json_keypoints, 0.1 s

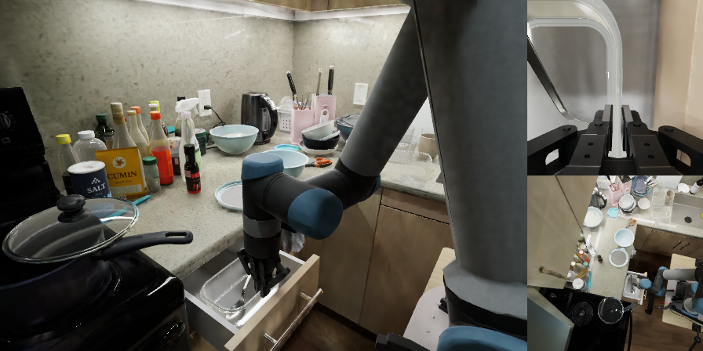R 412 57 -55, 0 0 -100, -100 -2 0, 7. Camera 103 429 420, 58 -71 -39, -77 -63 0
{"arm": {"points": [411.6, 56.5, 65.1, 425.0, 56.8, -54.9, 398.0, 56.3, -54.9]}}

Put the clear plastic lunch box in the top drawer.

{"arm": {"points": [412.5, 57.6, 60.9, 422.5, 57.9, -59.1, 402.3, 57.4, -59.0]}}
